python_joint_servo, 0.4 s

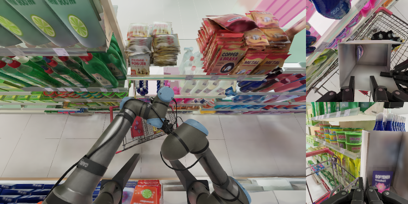R joints -53 -160 -121 91 101 -5, 530 -15 206, 67 72 -16, 73 -68 4, 3. L joints -110 -119 -85 -63 100 23, 605 -8 346, 11 12 -99, -67 -73 -16, 29. Camera 403 9 1011, 34 1 -94, 0 -100 0
right.servo_j([-0.931, -2.794, -2.119, 1.580, 1.762, -0.081])
right.gripper.move(0.003)
left.servo_j([-1.915, -2.076, -1.490, -1.102, 1.740, 0.396])
left.gripper.move(0.029)

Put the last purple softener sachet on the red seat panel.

right.gripper.move(0.000)
left.servo_j([-1.991, -2.290, -1.579, -0.724, 1.966, 0.343])
